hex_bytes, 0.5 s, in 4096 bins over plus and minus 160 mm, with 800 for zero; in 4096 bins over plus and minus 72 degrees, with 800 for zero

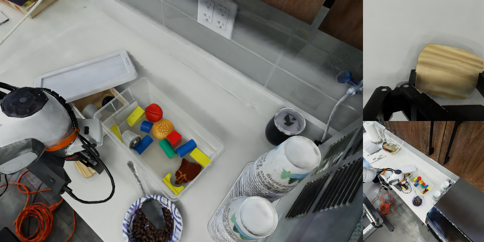R -275 700 221, 0 100 0, -82 0 57, 76. Camera 707, 0 89 46, 100 0 0

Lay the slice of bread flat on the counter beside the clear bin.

80A7FF7FB802801803000
